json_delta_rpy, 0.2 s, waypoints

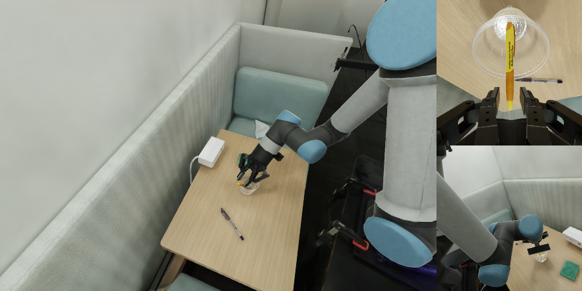R 475 58 116, 20 56 -80, -94 34 0, 29. Camera 362 502 817, 31 -58 -75, -85 -53 6

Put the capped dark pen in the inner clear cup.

{"arm": {"position": {"x": -1.3, "y": -3.4, "z": 11.0}, "rotation": {"roll": -2.5, "pitch": -1.1, "yaw": 4.4}, "grip": 0.36}}
